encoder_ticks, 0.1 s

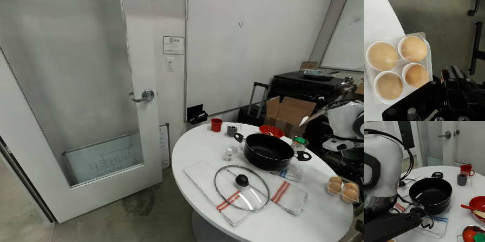R joints -20 39 -6 -141 -26 149 -93, 240 -176 110, -54 -8 -84, -84 -3 54, 0. Camera 346 692 602, 71 -52 -47, -58 -81 2
1819,2495,1978,447,1751,3741,994,0

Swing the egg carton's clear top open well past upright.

1810,2501,1981,442,1742,3752,978,0
